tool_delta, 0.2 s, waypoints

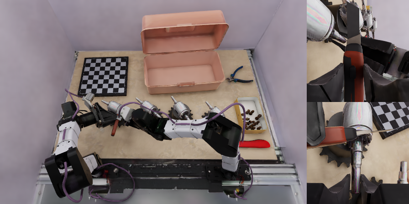R -131 881 391, -66 49 57, 44 -35 82, 16. L -197 827 361, 84 27 47, 32 -95 -3, 31. Camera 977, -2 88 47, 100 3 0

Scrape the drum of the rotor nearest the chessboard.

R500500500500500500484 L522509482503513509469
